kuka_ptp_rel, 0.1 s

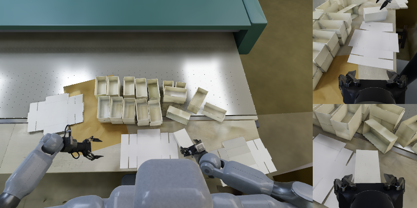R joints 18 1 -81 143 93 -28 41, 356 -214 97, 56 18 -81, 42 -90 9, 89. L joints -11 7 60 -111 -40 6 59, 321 289 136, 13 -66 -74, -98 -20 1, 88. Camera 21 2 1242, 47 -3 -88, -2 -100 2

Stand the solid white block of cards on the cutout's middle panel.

R: PTP_REL {A1 -1.30, A2 2.30, A3 -1.19, A4 -1.14, A5 -0.89, A6 3.02, A7 2.10}
R: GRIP(89.4)
L: GRIP(89.4)
